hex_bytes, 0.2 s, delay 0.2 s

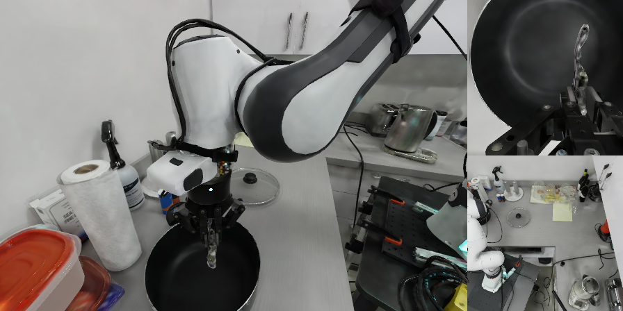R -42 326 252, -1 100 -5, 99 2 16, 16. Camera 494, 0 48 88, 100 -1 0

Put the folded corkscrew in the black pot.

808807801800809803FF7
